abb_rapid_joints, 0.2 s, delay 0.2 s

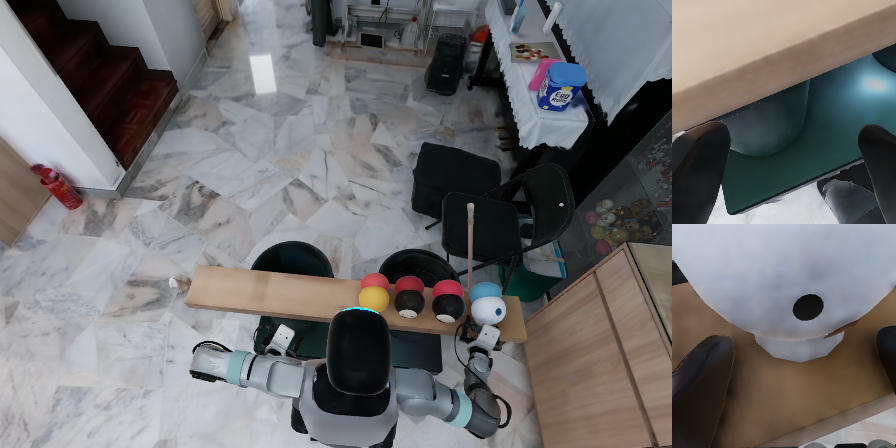R joints 12 -63 23 21 78 -31 -1, 248 -410 803, 89 -32 -33, -34 -94 0, 74. L joints -24 88 -101 -26 -40 -34 48, 176 180 795, 80 -23 -56, -38 -91 -18, 68. Camera -145 27 1869, 57 3 -82, 7 -100 1
T_ROB_R: MoveAbsJ [12.4,-62.8,23.1,20.7,78.5,-31.2,-1.5], vmax, fine, tool0;
T_ROB_R: g_MoveTo 73.7;
T_ROB_L: MoveAbsJ [-24.5,88.1,-100.7,-25.8,-39.8,-33.5,47.9], vmax, fine, tool0;
T_ROB_L: g_MoveTo 68.2;

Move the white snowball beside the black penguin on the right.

T_ROB_R: MoveAbsJ [28.1,-65.5,20.8,8.0,77.0,-41.2,-5.6], vmax, fine, tool0;
T_ROB_R: g_MoveTo 74.7;
T_ROB_L: g_MoveTo 68.4;
